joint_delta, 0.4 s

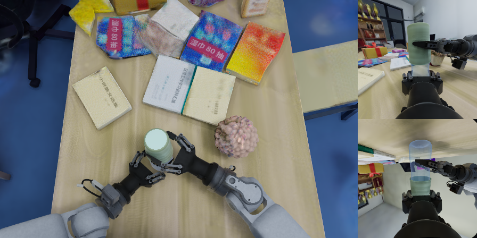R joints -67 55 -3 109 -151 -14 22, 391 61 172, 46 87 15, -88 47 0, 72. L joints 40 -28 50 -117 -40 -13 -25, 392 32 55, 71 -65 -26, -67 -74 0, 69. Camera 141 -11 986, 36 0 -93, -1 -100 0

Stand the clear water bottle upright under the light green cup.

R500501499499499502499518 L501502500499501499503521
